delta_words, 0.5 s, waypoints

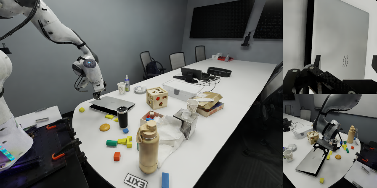R -323 439 877, -8 86 50, 35 -45 82, 88. Camera 585, -1 44 90, 100 1 0

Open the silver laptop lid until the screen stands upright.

R right 4 down 14 near 18 tipnear 2 cw 5 tipright 2
